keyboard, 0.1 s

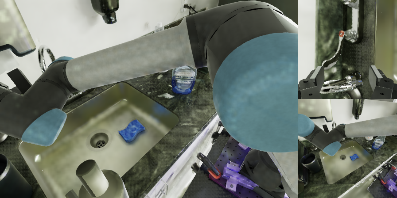R -397 391 382, -33 71 62, 55 68 -48, 57. Camera 576, 0 69 72, 100 1 0

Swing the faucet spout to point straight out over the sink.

> d7 r2 w12 i2 e4 j4
